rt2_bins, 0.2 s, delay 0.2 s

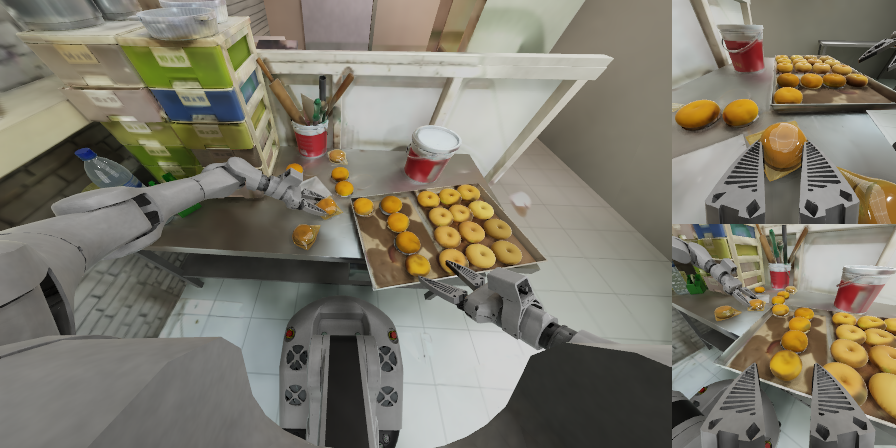R 263 -268 82, 72 37 -59, 46 -89 0, 96. L 564 79 26, 10 -80 -59, -99 -13 1, 70. Base. Head 0 54. Camera 48 25 612, 59 1 -81, 1 -100 0

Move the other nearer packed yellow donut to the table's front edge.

0 128 128 128 128 128 128 47 107 161 149 128 127 128 108 128 128 128 128 128
